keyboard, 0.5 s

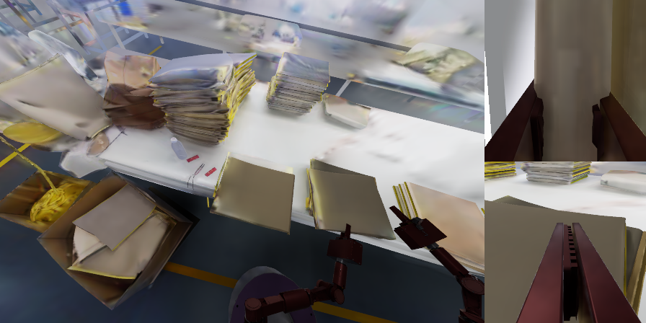R 834 644 128, -25 23 94, 97 0 25, 0. L 613 731 48, 49 1 87, 0 100 -1, 16. Base. Camera 817, 8 87 49, 100 -9 0

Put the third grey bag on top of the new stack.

L> a47 r23 w2 x16
